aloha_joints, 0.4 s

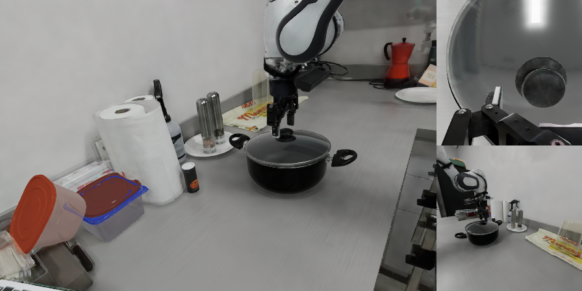R joints 0 20 -2 -124 -1 145 1, 565 -20 155, -1 -1 -100, 2 100 -1, 88. Camera 260 604 478, 60 -66 -45, -77 -62 -13
[-0.006, 0.356, -0.033, -2.169, -0.026, 2.533, 0.020, 1.00]

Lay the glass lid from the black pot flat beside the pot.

[-0.009, 0.345, -0.030, -2.191, -0.023, 2.547, 0.017, 0.50]
